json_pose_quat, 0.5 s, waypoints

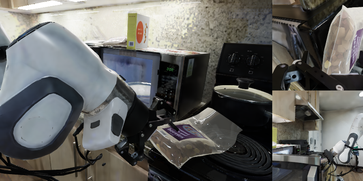R 624 -228 98, 69 -19 -70, 68 -15 72, 88. Camera 333 -433 336, 65 70 -29, 74 -67 5
{"arm": {"position": [0.624, -0.228, 0.098], "rotation": [0.314, 0.723, 0.570, 0.230], "gripper": 0.088}}

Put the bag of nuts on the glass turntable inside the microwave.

{"arm": {"position": [0.645, -0.228, 0.090], "rotation": [0.316, 0.710, 0.574, 0.257]}}
